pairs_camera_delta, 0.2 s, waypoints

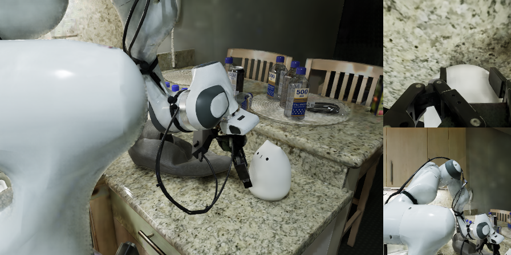R 156 144 802, 36 86 37, 5 -41 91, 58. Camera 501, 0 -91 -41

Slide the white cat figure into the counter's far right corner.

position x=+34 y=+2 z=+4 rotation rx=-0.1 ry=-1.8 rz=+0.2 grip=-1
